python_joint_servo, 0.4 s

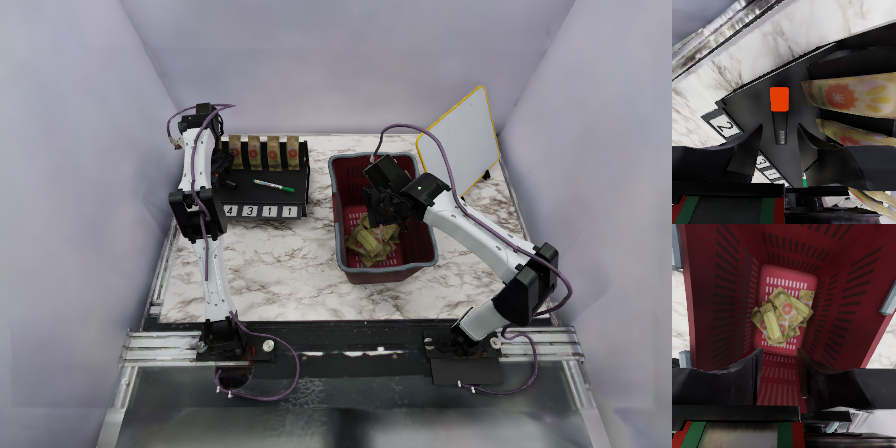R joints 42 89 85 -56 15 24, 283 -91 202, 52 12 -85, 24 -97 1, 51. L joints 8 143 146 -80 -16 -55, 498 394 107, 17 30 -94, 90 -43 2, 55. Camera -170 39 957, 50 -1 -87, -1 -100 0
right.servo_j([0.731, 1.550, 1.480, -0.986, 0.268, 0.416])
right.gripper.move(0.051)
left.servo_j([0.143, 2.502, 2.547, -1.393, -0.276, -0.963])
left.gripper.move(0.055)

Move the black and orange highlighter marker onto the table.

right.gripper.move(0.050)
left.servo_j([0.144, 2.468, 2.424, -1.292, -0.289, -0.966])
left.gripper.move(0.054)
